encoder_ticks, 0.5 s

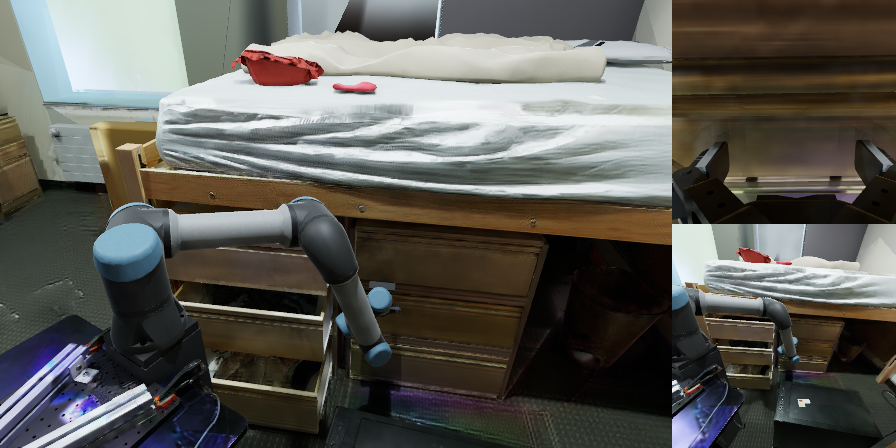R joints -216 8 63 -187 -55 -49, 754 -210 416, 64 25 -73, 37 -93 0, 85. Camera -354 -686 1432, 75 46 -48, 52 -85 0
-412,2138,2759,-80,1427,1487,85

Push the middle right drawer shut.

-407,2140,2748,-72,1423,1493,85
